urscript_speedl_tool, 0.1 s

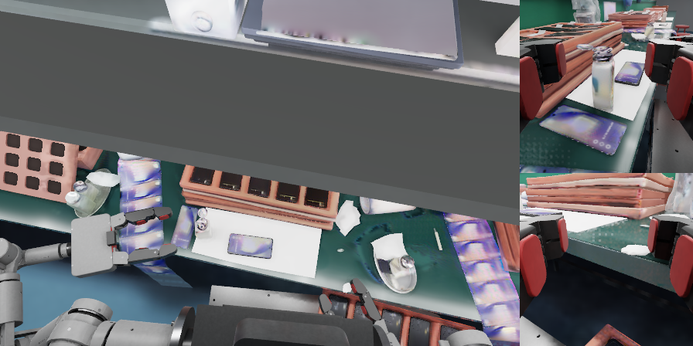R 288 1150 75, -40 5 91, 92 1 40, 106. L -277 1025 253, 96 13 23, 23 6 -97, 106. Camera 1171, 1 91 41, 100 -2 0

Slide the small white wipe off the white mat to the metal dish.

speedl(in_tool([-0.006, -0.004, -0.004, 0.00, 0.00, 0.00]), a=5) # right
rq_move(0) # right
speedl(in_tool([0.000, 0.000, 0.000, 0.00, 0.00, 0.00]), a=5) # left
rq_move(1) # left
